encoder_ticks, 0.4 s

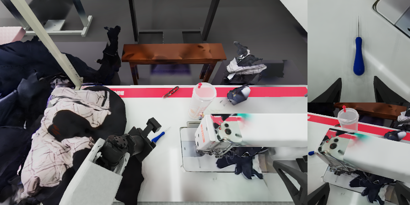R joints 43 -54 -6 144 -59 -35 -30, 362 -246 295, 75 21 -63, 27 -96 0, 89. L joints -8 16 -20 -103 -22 48 42, 465 78 57, 38 -42 -83, -74 -67 0, 44. Camera 305 46 621, 51 3 -86, 3 -100 -2
2537,1431,1982,3691,1375,1649,1712,89,1962,2232,1825,878,1800,2591,2526,44

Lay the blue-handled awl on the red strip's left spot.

2537,1431,1982,3691,1375,1649,1712,89,1960,2225,1827,875,1801,2592,2526,45
